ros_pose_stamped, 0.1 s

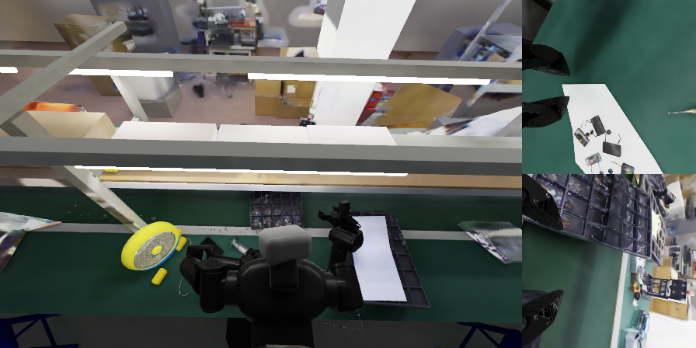R 483 -332 226, 78 22 -59, 27 -96 -1, 92. L 107 3 25, -24 -24 -94, 70 -72 0, 32. Camera -111 77 1307, 62 -1 -78, 1 -100 2
right_pose: {position: {x: 0.4831, y: -0.3319, z: 0.2263}, orientation: {x: -0.883, y: -0.118, z: -0.450, w: 0.064}}
right_gripper: {position: 0.0924}
left_pose: {position: {x: 0.1068, y: 0.0032, z: 0.0247}, orientation: {x: 0.913, y: 0.370, z: -0.159, w: 0.066}}
left_gripper: {position: 0.0324}

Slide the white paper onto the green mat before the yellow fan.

left_pose: {position: {x: 0.1018, y: 0.0000, z: 0.0211}, orientation: {x: 0.913, y: 0.371, z: -0.160, w: 0.064}}
left_gripper: {position: 0.0323}
